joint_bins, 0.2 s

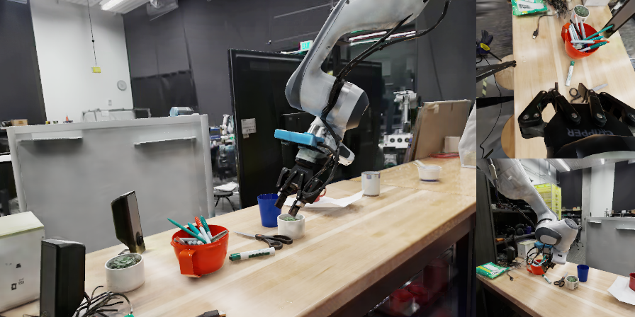R joints -3 -2 -12 -143 51 134 45, 475 -19 126, 20 54 -82, 97 -19 11, 54. Camera -28 543 349, 76 -63 -12, -64 -76 -6

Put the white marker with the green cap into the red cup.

128 132 129 129 135 131 139 159
